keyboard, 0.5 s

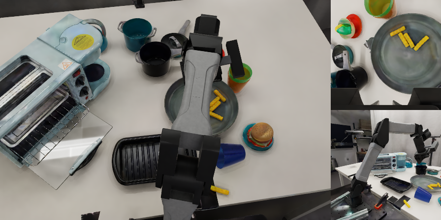R 65 647 496, 12 90 42, 19 39 -90, 23. Camera 830, 1 86 52, 100 -1 0

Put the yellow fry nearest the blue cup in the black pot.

> d56 f36 s13 k12 e28 l4 z6
